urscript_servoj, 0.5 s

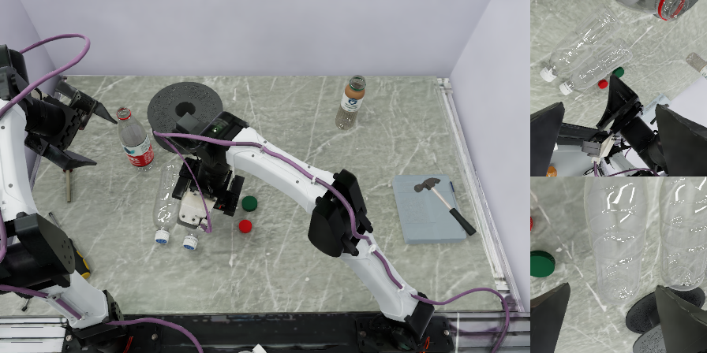R joints 54 138 137 -80 -13 -112, 298 114 104, -8 25 -97, 23 95 22, 81. L joints 17 93 103 -81 23 -43, 326 316 262, 41 -28 -87, 72 -48 50, 87. Camera -176 13 948, 52 -3 -86, -2 -100 2
servoj([0.9442, 2.4109, 2.3879, -1.3960, -0.2209, -1.9607]) # right
rq_move(21) # right
servoj([0.3021, 1.6288, 1.8008, -1.4109, 0.3990, -0.7484]) # left
rq_move(2) # left

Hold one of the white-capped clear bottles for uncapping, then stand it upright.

rq_move(17) # right
servoj([0.2619, 1.6372, 1.8788, -1.4541, 0.3758, -0.5117]) # left
rq_move(1) # left
